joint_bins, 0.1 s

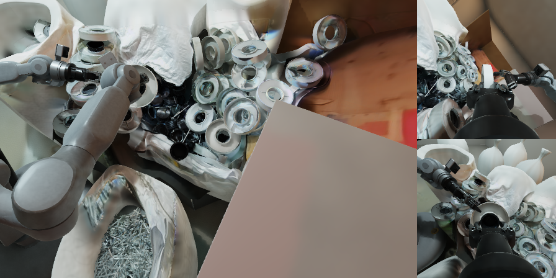R joints 9 25 -55 96 38 -24 -35, 535 -202 310, 37 47 -80, 91 -37 21, 73. L joints 45 -74 8 -83 -70 20 18, 517 -141 306, 50 -86 -6, -47 -33 81, 34. Camera 226 -805 1119, 35 29 -89, 64 -77 0

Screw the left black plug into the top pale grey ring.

123 128 133 127 151 115 138 81 128 128 128 128 128 128 128 0
